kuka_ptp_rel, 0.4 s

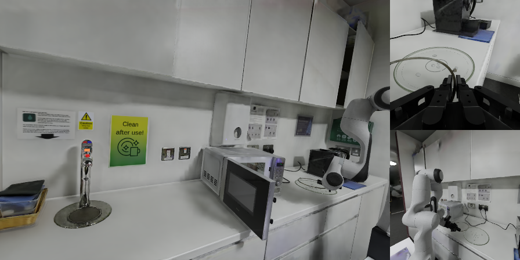R joints 24 8 1 -163 -87 111 126, 340 -71 95, 39 -84 -36, -91 -42 0, 7. Camera -194 1327 489, 84 -53 -10, -52 -85 10

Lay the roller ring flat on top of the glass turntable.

PTP_REL {A1 -4.76, A2 1.23, A3 -5.06, A4 1.20, A5 -7.39, A6 2.18, A7 -0.14}
GRIP(0.5)
